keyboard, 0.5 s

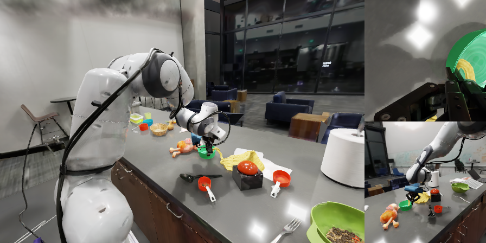R 123 499 782, 0 97 23, -1 -23 97, 3. Camera 543, -3 33 94, 100 8 0

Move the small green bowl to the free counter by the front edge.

> a1 r7 s1 x3
